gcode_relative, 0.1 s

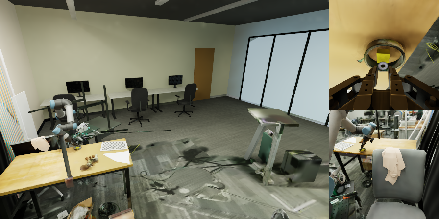R 343 662 35, -52 25 -82, -42 -91 0, 18. Camera 1218 2457 1076, -80 -50 -33, -53 85 0

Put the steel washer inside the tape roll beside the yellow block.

G91 G1 X0.0 Y0.0 Z-2.6 A0.0 B0.0 C0.0 S8.0
